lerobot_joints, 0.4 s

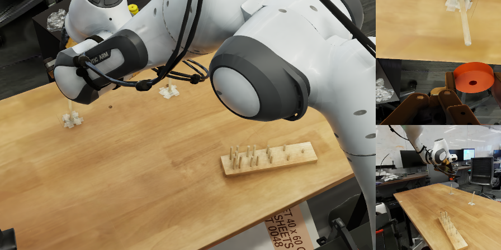R joints 26 40 -4 -95 7 165 5, 751 294 163, 46 18 -87, -22 97 9, 36. Camera -156 437 1003, 59 -28 -76, -44 -90 0
{"j1.pos": 25.5, "j2.pos": 39.9, "j3.pos": -4.3, "j4.pos": -95.3, "j5.pos": 7.0, "j6.pos": 165.2, "j7.pos": 5.3, "grip.pos": 43}

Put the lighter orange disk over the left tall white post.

{"j1.pos": 26.6, "j2.pos": 42.1, "j3.pos": -5.1, "j4.pos": -94.7, "j5.pos": 6.8, "j6.pos": 168.3, "j7.pos": 5.9, "grip.pos": 0}
